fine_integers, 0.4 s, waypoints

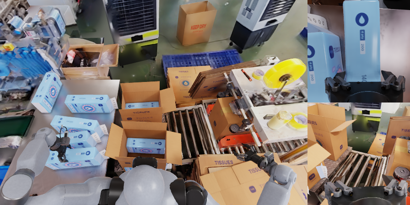R 302 -568 513, 71 39 -58, 50 -87 3, 90. L 246 539 485, 0 -1 -100, -99 -10 0, 89. Camera -114 -41 1619, 57 2 -82, 2 -100 -1
30172,-56802,51316,-25283,-7017,-13117,8980,24560,53868,48512,23268,-21038,90,8857

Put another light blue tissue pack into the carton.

30172,-56802,51316,-25283,-7017,-13117,8980,24451,53802,47593,23318,-20954,76,3918
